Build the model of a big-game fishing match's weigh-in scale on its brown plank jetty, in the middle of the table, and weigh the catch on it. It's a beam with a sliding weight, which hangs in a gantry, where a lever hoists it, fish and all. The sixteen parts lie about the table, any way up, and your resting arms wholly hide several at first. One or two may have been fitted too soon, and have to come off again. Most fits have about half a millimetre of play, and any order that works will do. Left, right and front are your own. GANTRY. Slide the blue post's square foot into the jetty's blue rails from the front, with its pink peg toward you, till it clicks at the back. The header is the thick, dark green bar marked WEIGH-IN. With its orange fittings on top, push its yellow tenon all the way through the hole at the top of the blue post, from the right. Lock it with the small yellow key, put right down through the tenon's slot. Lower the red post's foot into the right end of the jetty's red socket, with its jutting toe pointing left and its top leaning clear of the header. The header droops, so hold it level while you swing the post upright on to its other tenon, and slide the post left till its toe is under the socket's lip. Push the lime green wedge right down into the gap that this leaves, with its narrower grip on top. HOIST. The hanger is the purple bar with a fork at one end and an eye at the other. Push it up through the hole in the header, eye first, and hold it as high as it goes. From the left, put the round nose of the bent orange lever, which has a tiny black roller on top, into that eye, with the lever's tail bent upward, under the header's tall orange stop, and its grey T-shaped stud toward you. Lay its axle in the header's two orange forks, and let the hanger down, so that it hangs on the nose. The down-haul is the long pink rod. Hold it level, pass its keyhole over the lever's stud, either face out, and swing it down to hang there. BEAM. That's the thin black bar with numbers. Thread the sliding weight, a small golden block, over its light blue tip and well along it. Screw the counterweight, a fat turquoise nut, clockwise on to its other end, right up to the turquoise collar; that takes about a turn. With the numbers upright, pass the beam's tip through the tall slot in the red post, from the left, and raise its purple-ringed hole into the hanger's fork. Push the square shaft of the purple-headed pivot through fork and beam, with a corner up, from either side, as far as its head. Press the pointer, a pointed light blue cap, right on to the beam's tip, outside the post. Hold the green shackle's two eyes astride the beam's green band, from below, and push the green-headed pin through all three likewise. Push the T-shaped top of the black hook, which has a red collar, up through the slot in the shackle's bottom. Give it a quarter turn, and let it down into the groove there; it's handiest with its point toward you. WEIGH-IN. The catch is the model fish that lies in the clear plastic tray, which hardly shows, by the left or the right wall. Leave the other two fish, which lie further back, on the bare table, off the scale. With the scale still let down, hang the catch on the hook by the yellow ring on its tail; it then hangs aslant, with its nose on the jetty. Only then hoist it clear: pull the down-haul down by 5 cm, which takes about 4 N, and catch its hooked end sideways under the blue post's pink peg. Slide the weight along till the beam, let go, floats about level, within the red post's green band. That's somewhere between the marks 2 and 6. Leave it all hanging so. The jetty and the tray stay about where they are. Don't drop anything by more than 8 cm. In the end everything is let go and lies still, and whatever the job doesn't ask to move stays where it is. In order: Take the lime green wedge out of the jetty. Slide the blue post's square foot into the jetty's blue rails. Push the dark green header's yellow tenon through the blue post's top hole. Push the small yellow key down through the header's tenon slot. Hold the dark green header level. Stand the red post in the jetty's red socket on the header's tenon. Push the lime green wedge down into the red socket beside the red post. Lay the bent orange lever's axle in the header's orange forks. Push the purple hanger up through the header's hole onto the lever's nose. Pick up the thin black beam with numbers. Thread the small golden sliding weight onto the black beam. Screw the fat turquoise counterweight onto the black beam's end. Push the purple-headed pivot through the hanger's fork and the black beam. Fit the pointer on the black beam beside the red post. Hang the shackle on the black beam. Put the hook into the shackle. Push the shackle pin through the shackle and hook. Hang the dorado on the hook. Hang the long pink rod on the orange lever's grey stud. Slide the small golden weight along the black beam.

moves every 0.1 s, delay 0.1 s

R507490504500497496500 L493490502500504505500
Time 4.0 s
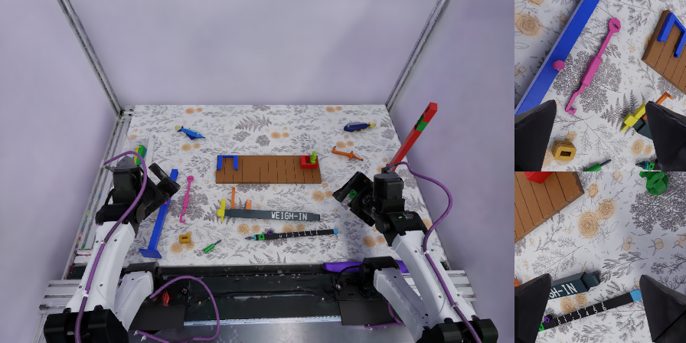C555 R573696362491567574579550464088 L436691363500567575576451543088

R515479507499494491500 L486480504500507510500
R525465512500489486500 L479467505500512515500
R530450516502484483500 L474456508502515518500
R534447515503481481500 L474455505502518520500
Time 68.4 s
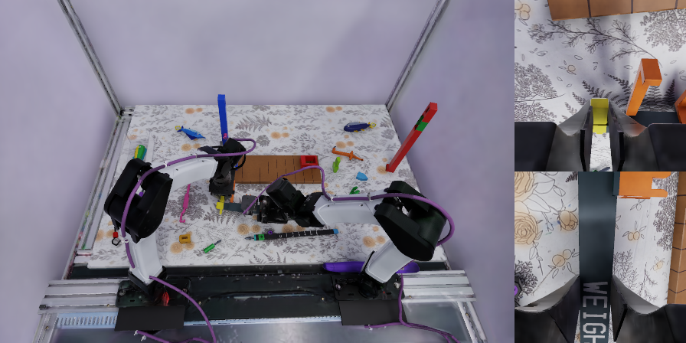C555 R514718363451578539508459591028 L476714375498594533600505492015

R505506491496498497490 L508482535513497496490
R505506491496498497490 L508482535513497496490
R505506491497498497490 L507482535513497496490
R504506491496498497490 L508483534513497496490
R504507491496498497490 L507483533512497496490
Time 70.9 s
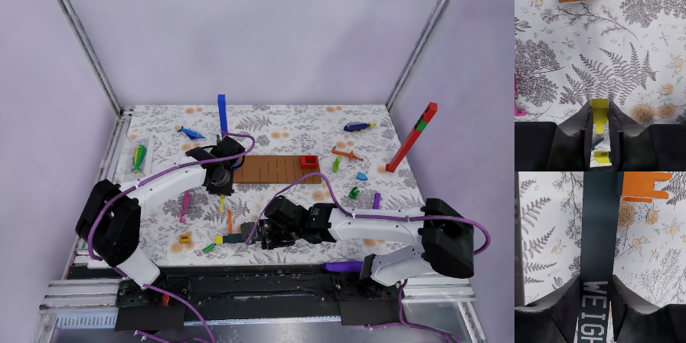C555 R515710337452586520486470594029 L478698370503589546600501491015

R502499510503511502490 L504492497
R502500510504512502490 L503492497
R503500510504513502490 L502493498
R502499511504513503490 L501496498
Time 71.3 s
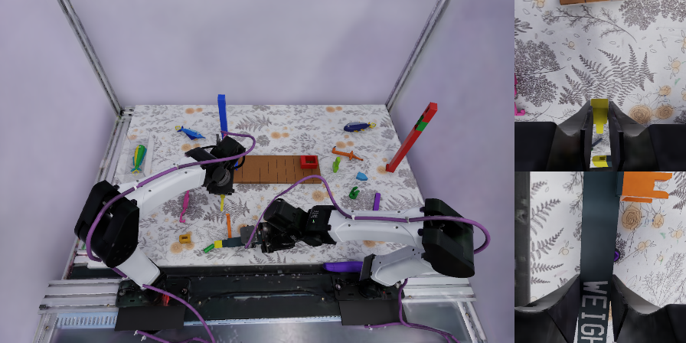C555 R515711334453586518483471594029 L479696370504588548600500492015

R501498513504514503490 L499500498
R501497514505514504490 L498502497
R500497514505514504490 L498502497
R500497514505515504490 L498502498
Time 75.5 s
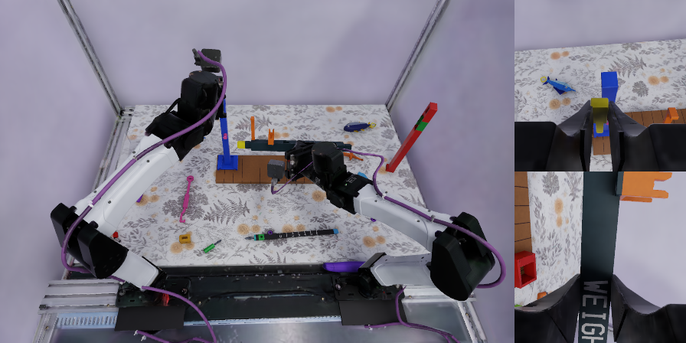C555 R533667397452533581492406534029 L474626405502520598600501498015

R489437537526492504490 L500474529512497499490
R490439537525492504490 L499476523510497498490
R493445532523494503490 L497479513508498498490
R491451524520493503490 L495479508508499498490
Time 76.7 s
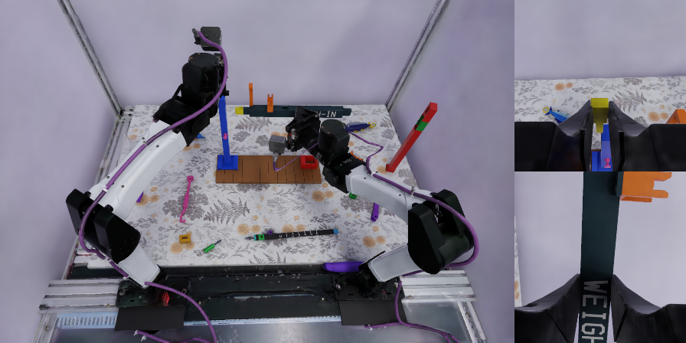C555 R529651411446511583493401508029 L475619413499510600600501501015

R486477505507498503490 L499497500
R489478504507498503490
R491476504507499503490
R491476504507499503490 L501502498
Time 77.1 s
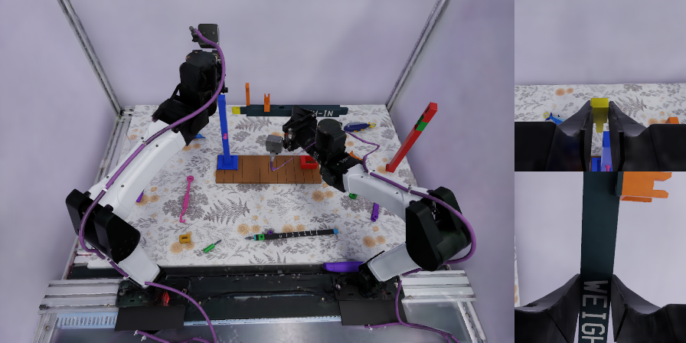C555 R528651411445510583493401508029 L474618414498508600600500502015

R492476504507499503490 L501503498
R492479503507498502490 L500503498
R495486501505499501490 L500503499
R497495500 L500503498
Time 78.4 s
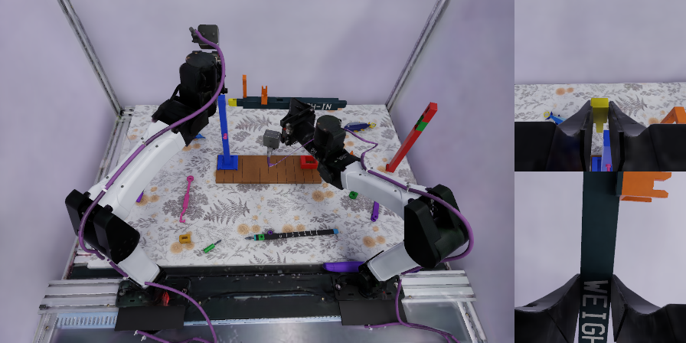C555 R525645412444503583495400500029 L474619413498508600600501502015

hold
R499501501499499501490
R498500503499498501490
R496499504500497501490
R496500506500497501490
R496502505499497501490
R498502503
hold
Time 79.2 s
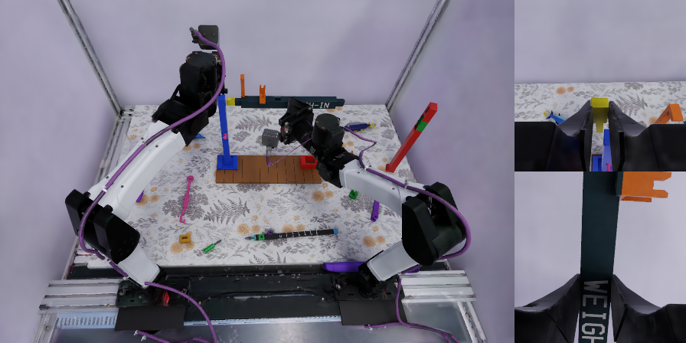C555 R524645413443503582495400501029 L474619413498508600600501502015

hold
hold
hold
hold
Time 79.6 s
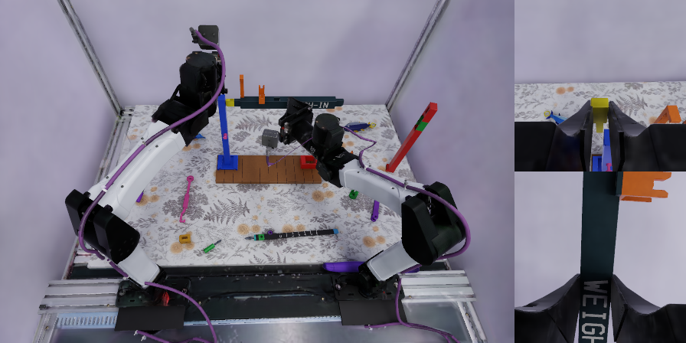C555 R524645413442503581495400500028 L474619413498508600600501501015

hold
hold
hold
hold
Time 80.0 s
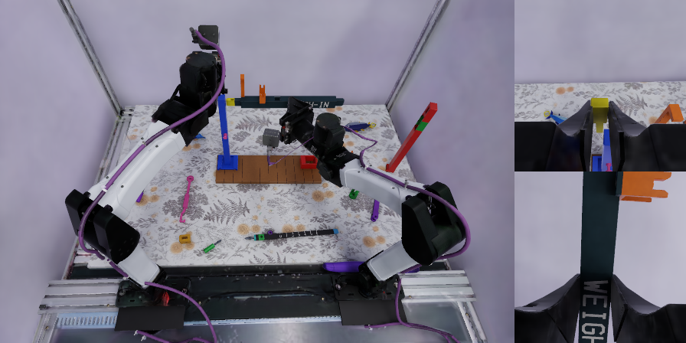C555 R524645413442503581496400501028 L474619413499508600600501501015

R499499499
R498498497499499500490
R499499497
R499499498
R499501497
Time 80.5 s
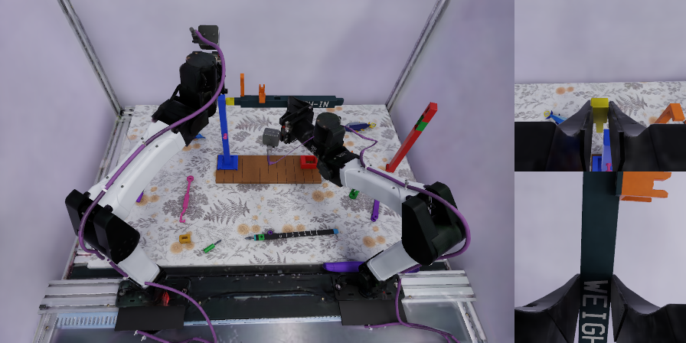C555 R524644413441503581497400501028 L474619413499508600600501501015

R500501498
R500501498
R500500498
R500500498
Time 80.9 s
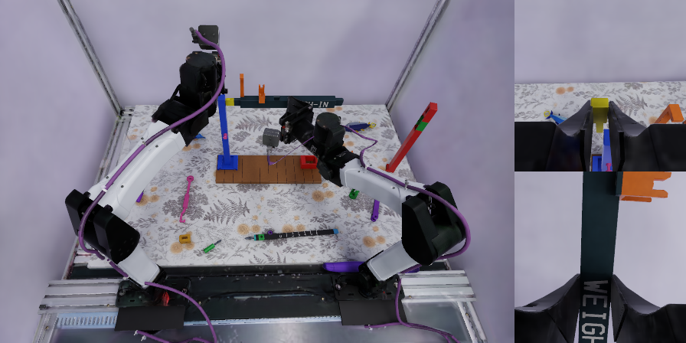C555 R524645413441504581496400502028 L474619413499508600600501501015

R500498498
R500497498
R501496498
R501495499
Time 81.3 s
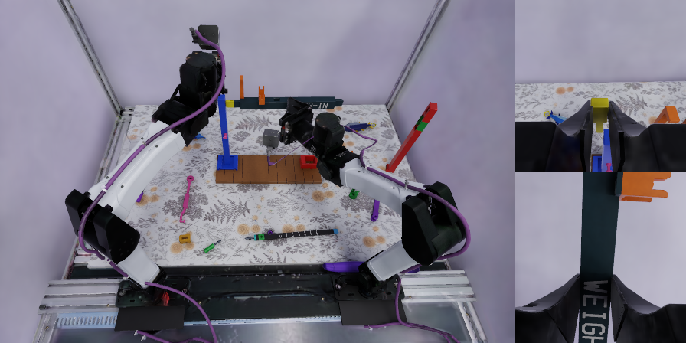C555 R524646413441505581495400503028 L474619413499508600600501501015

R502495499
R501496499
R501498499
hold
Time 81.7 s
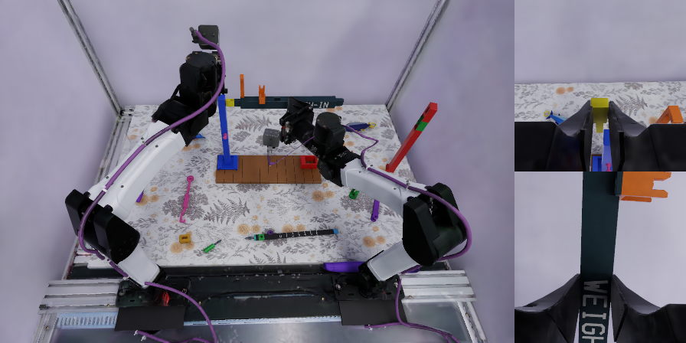C555 R524644413441504581496400502028 L474619413499508600600501501015

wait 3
R500502501
R500502501
R500503501
R500502501
R499503501
R499502501
R499502501
R500503501
R500503501
R499503501
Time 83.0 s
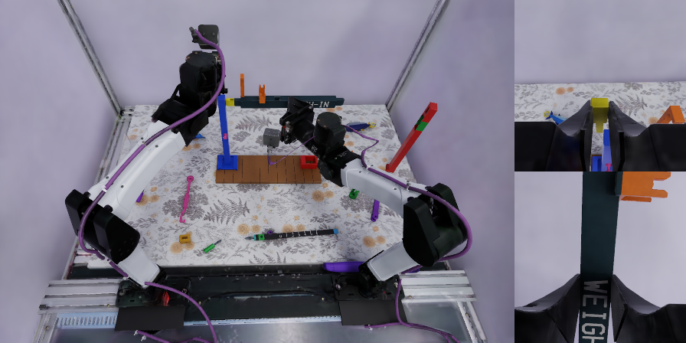C555 R524644413441503581496400501028 L474619413499508600600501501015

R499504501
R499505501
R500505501
R500505501
R499505501
R499505501
R499505501
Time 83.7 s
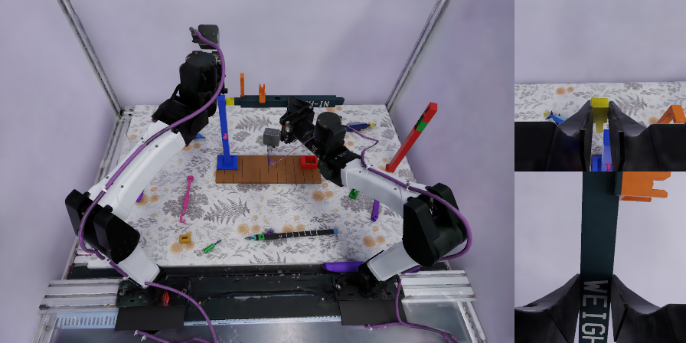C555 R524644413441503581496400501028 L474619413499508600600501501015

R500503500
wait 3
R500501499
R499501499
R498501499
R497501499
R496501499
R495501499
R494501499
R494501499
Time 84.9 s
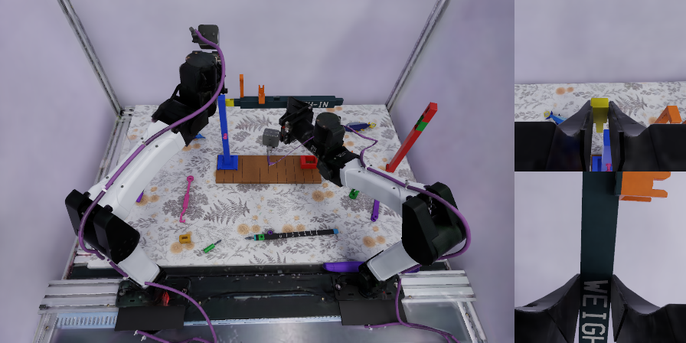C555 R523645413441504580496400502028 L474619413499508600600501501015

R494500500
R494500500
R494500500
R494499500500500501490
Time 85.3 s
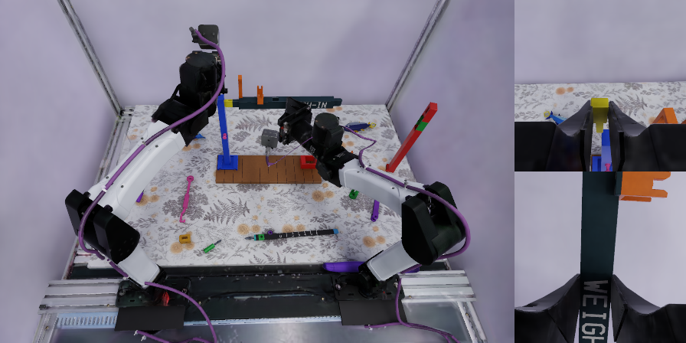C555 R522645413441504580496400502028 L474619413499508600600501501015

R494500500
R494500500
R495500500
R495500500
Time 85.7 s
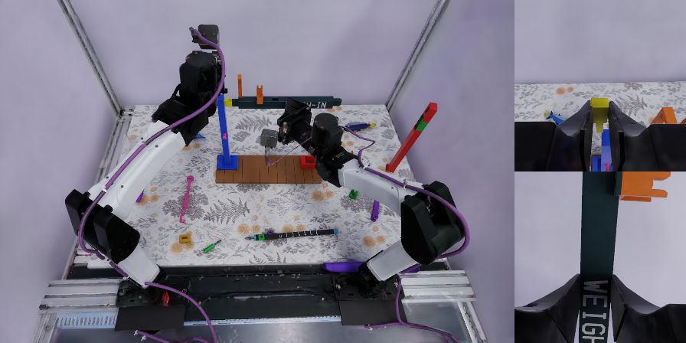C555 R522645413441503581496400501028 L474619413499508600600501501015

R495500500
R495500500
R496500500
R497500500
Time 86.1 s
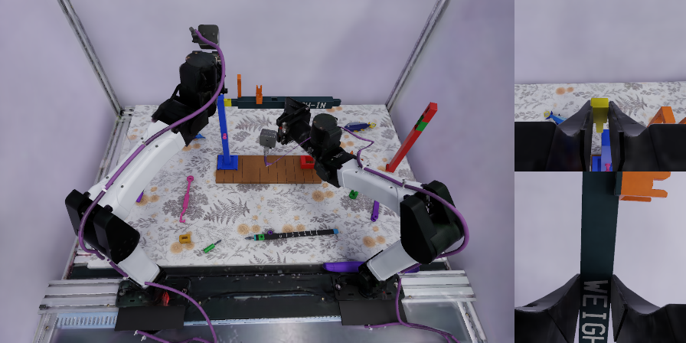C555 R522645413441503581497400501028 L474619413499508600600501501015

R498499500
hold
hold
hold
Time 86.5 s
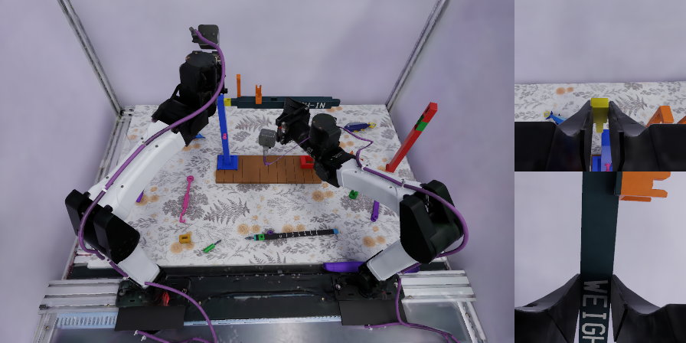C555 R521645413441503581497400501028 L474619413499508600600501501015

hold
hold
hold
hold
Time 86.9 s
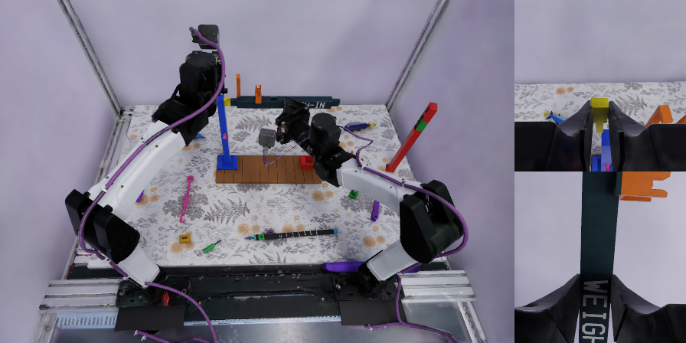C555 R521645413441503581497400502028 L474619413499508600600501501015

R497500500
R494500500
R494500500
R493501500
R494501501
R495501501
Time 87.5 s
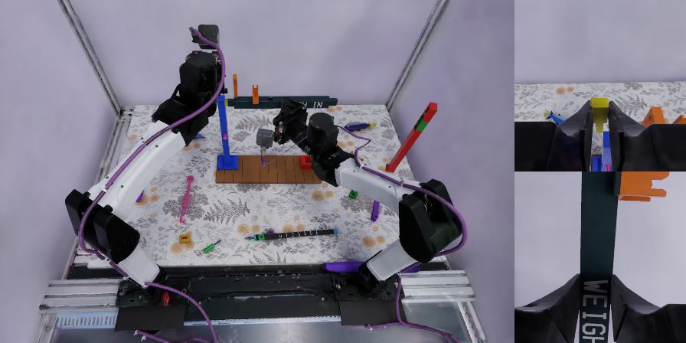C555 R519644413440503580497400502028 L474619413499508600600501501015

R494501501
R494502501
R495502501
R494502501
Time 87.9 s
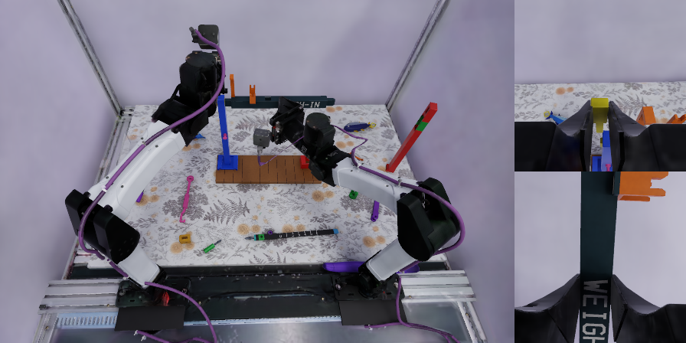C555 R516644412440503580497400502028 L474619413499508600600501501015

R494502501
R494502501
R494502501
R494502501
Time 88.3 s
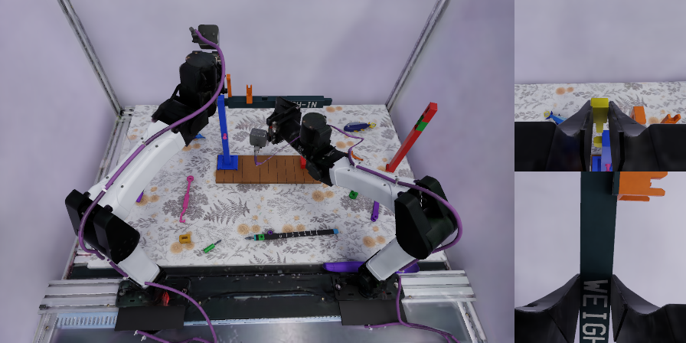C555 R514644412440503580497400502028 L474619413499508600600501501015

R495503501
R495503501
R497503501
R497503501
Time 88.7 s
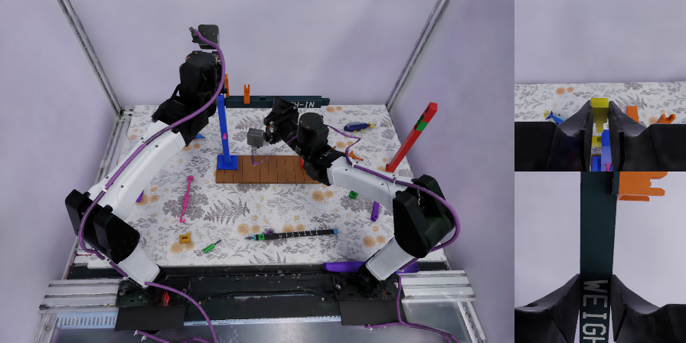C555 R513644412440503580497400502028 L474619413499508600600501501015

R498503501
R499503501
R500503501
R500503501
R500503501
R500503501
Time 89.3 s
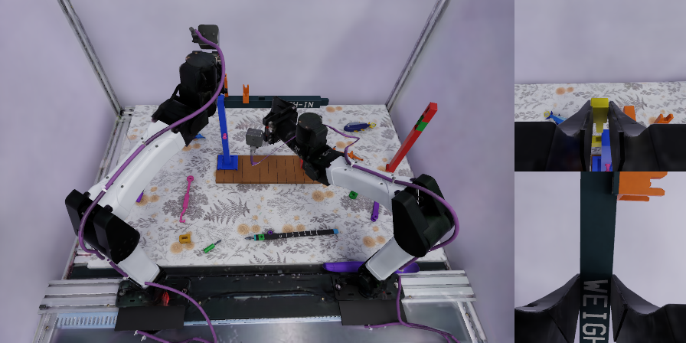C555 R512644412440503580497400502028 L474619413499508600600501501015

R500503501
R500503500
R500503500
R500503500
R500502500
R500502500
R499502500
R499502500
R498501501
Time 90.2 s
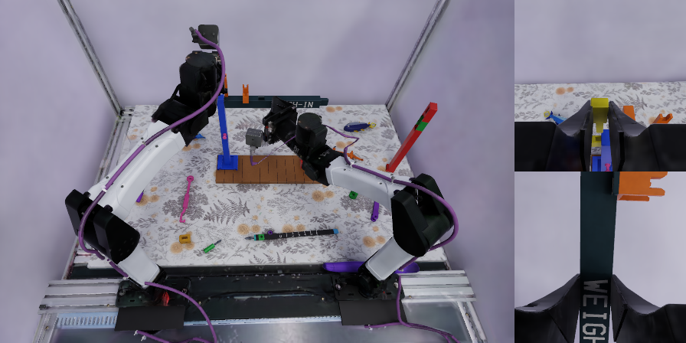C555 R512644413441502580498400501028 L474619413499508600600501501015

R498501501499499500490
R497501501
R497500501
R498500501
R498500501
R498500500
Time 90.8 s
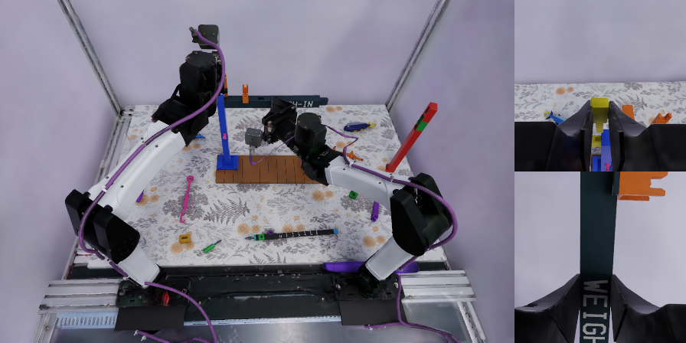C555 R512644413441502581498400501028 L474619413499508600600501501015

R498500500
hold
hold
hold
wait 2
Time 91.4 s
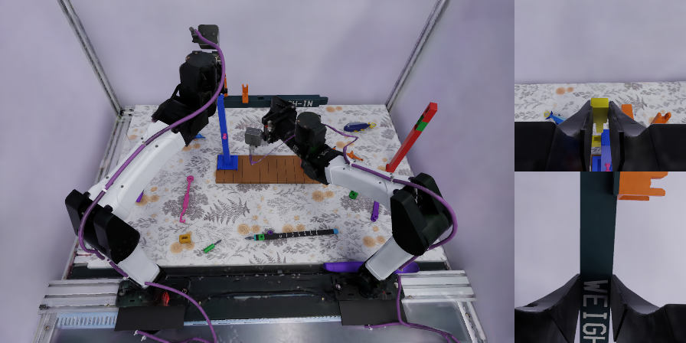C555 R512644413441503581497400502028 L474619413499508600600501501015

L499504500
R499500500 L499507500499499500490
L498509500
L498512501498498500490
L497515501498498499490
L497516501497497499490
L497515501497498499490
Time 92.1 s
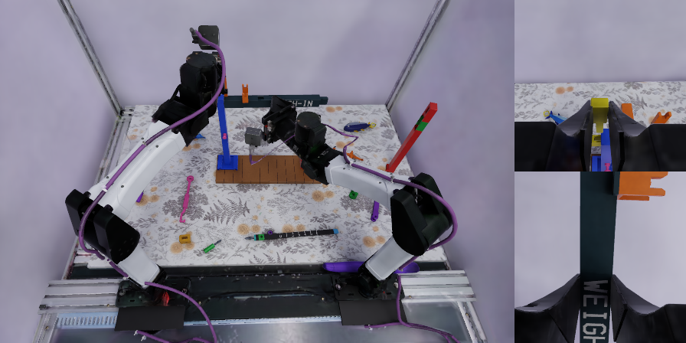C555 R512644413441503581497400502028 L474620414499509600600500501015

L497511500
L497510500
L497510500
L497510500
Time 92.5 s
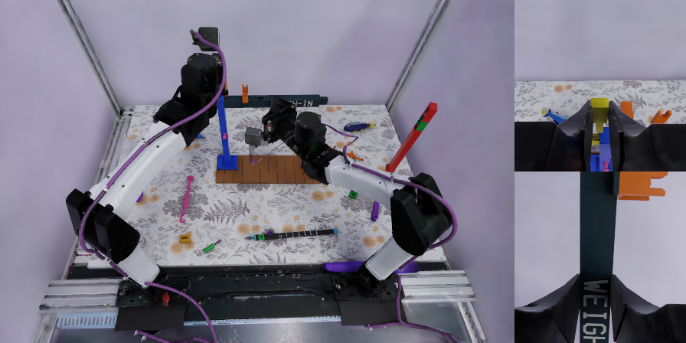C555 R512644413441503581497400502028 L474620414499509600600499502015

L497510500
L497509500
L497505500
L497501500
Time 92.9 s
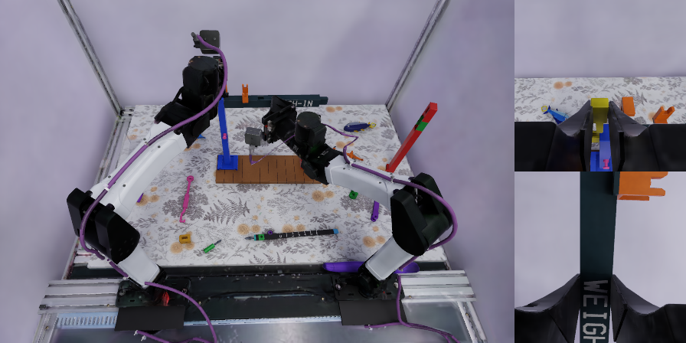C555 R512644413441503581497400502028 L474623414498512599600500502015

L497499500
L497498500
L497498500
L497498500
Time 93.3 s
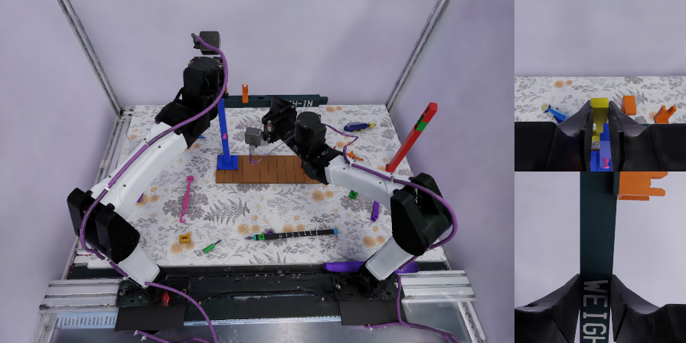C555 R512644413441503581497400502028 L474623414498512599600500502015

L498498499
L499498499
hold
hold
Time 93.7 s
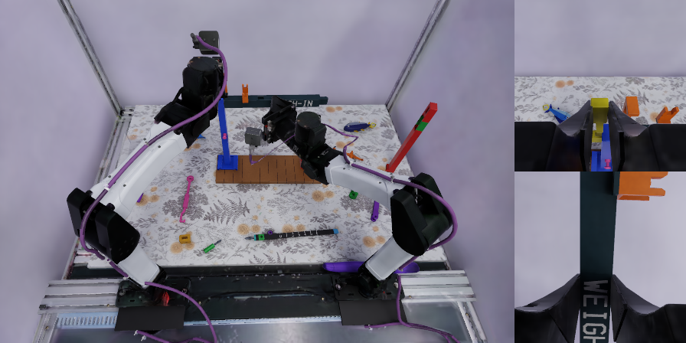C555 R512644413441503581497400502028 L474624414497512599600500503015

hold
L500499500499500501490
L499500501498500502490
L499500501498500502490
hold
L500497502
L500496502
L500497502
